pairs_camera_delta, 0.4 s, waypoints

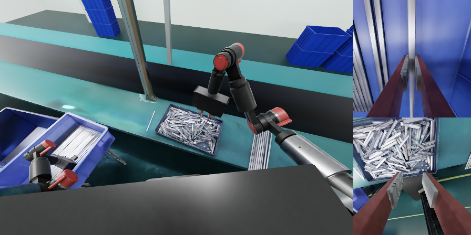R 141 0 605, 1 58 81, 85 42 -31, 30. L -672 329 823, 5 49 87, 93 29 -21, 8. Base. Head -6 54. Camera 743, 0 -58 -81

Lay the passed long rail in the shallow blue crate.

R: position x=+0 y=+0 z=+0 grip=+1 | L: position x=+1 y=+3 z=+4 rotation rx=+0.1 ry=-0.1 rz=+0.0 grip=-8 | base forward=+0 left=+0 turn_left=+0.0 | head pan=+0.0 tilt=-0.1
